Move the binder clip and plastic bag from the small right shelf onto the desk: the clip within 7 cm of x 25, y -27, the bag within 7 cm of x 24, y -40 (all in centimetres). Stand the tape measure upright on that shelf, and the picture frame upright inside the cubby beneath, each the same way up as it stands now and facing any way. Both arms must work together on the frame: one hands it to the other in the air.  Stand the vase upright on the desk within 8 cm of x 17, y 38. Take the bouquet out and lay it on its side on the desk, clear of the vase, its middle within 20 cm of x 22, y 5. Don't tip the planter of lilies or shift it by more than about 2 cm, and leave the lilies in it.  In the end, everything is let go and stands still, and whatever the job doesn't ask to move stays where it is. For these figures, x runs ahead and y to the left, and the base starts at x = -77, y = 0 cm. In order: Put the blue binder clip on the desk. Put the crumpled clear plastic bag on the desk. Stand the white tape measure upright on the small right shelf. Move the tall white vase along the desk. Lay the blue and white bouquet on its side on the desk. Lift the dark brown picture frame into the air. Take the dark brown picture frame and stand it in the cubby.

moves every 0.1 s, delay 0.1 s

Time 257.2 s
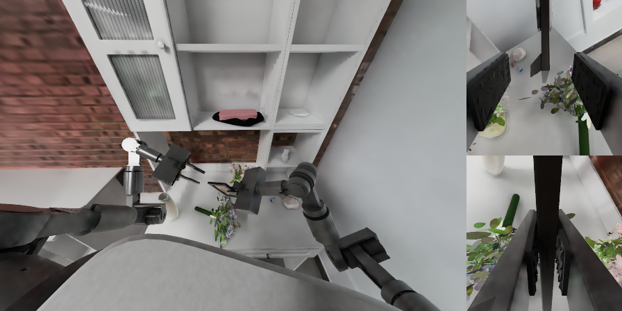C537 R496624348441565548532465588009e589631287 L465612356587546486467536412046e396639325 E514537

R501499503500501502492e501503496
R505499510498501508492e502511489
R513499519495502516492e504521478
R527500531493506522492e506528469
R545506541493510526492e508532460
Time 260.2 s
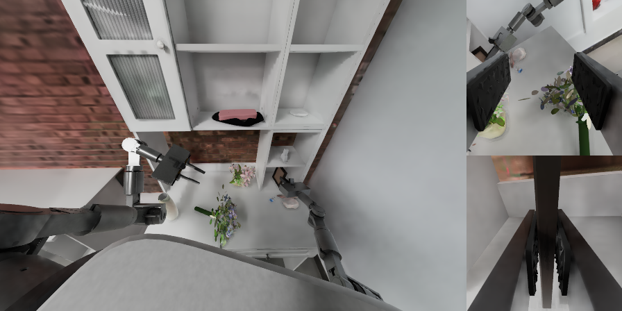C537 R587677419475525593597513522009e589645268 L465612356587546486467535412046e396639325 E514537

R495500505e498496505
hold
hold
hold
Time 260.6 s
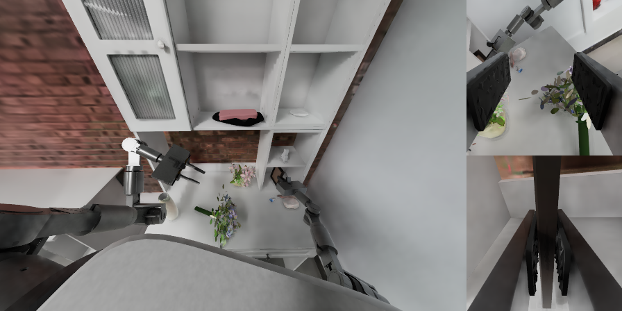C537 R585677421475526593597512522009e587643271 L465612356587546486467535412046e396639325 E514537

hold
R499501500
R500503500
R500503500
R500503500
R500503500
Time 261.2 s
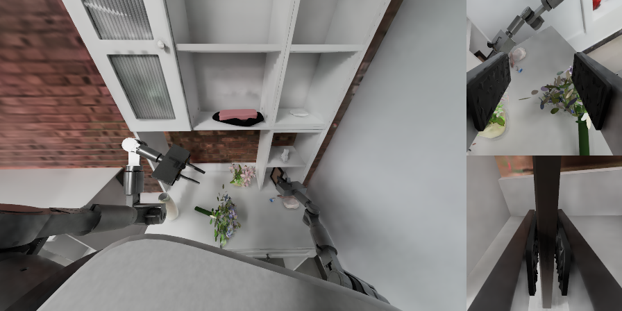C537 R585678421475526593597512522009e587643271 L465612356587546486467535412046e396639325 E514537

R500503500
R500503500
R500503500
R500503500
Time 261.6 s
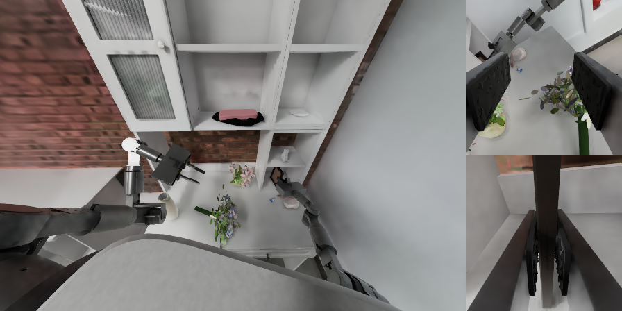C537 R585680421475526593597512522009e588642271 L465612356587546486467535412046e396639325 E514537

R500503500
Re505501500
R500502500e506501500
R500503500
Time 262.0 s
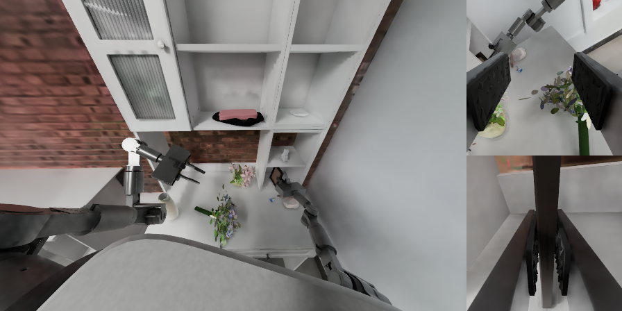C537 R584680421475525593597513522009e588642271 L465612356587546486467535412046e396639325 E514537

R501502500
R500500500
hold
hold
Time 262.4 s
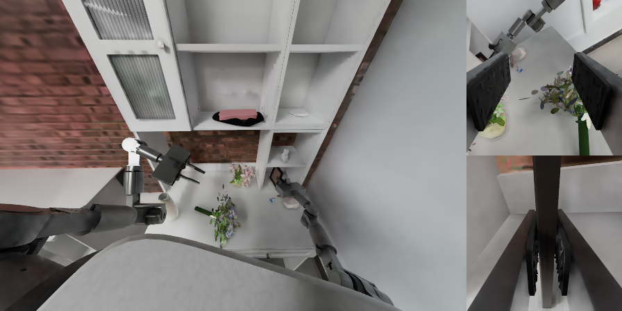C537 R584681421475525594597513522009e589642271 L465612356587546486467535412047e396639325 E514537

hold
R501500500500500500529
R501500500500500500529
R500500500500500500517
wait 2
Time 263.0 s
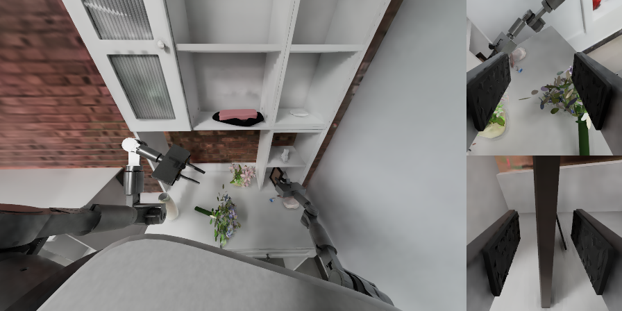C537 R584681421475525593597513522037e589643270 L465612356587546486467535412047e396639325 E514537

hold
R504491486500500500505
R507481472500500500505
R509480467500500499506
R508482467500500499505
R508481467500500499506
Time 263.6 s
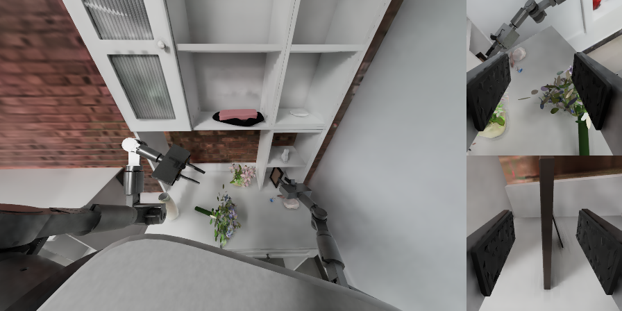C537 R588672411475524594597514522046e589650260 L465612356587546486467535412047e396639325 E514537

R509481467500500499505
R505490481
R501499495
hold
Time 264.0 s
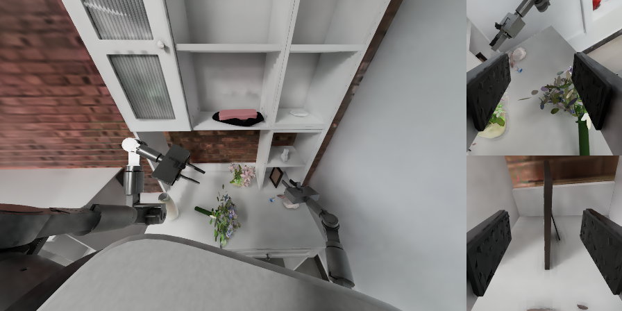C537 R590667401476525594597513522051e588654251 L465612356587546486467535412047e396639325 E514537

hold
hold
hold
hold
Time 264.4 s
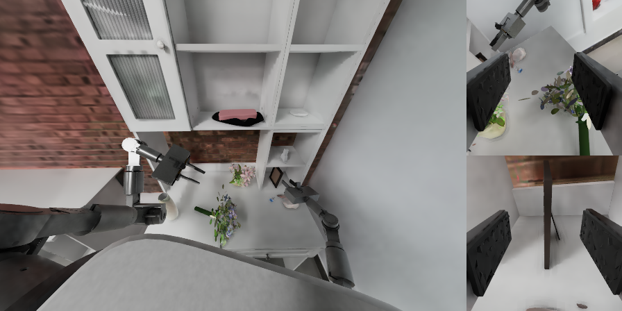C537 R590667401475525594597513522051e588654251 L465612356587546486467535412047e396639325 E514537

hold
hold
hold
hold
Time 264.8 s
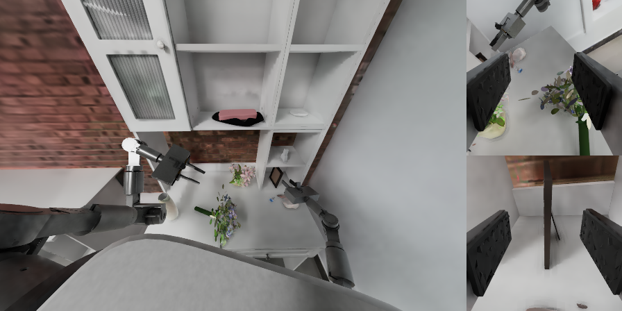C537 R590667401475525594597513522051e588654251 L465612356587546486467535412047e396639325 E514537

hold
hold
hold
hold
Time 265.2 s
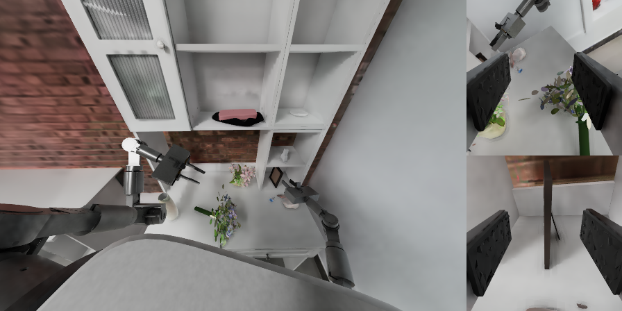C537 R590667401475525594597513522051e588654251 L465612356587546486467535412047e396639325 E514537

done
